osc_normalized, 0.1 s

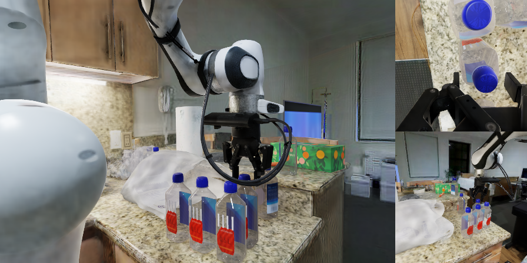R 465 -38 52, 0 0 -100, 19 98 0, 61. Camera -57 -275 209, 80 60 -5, 60 -80 -2

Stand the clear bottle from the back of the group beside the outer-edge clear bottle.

[0.023, 0.001, 0.092, 0.000, 0.000, -0.110, -0.45]
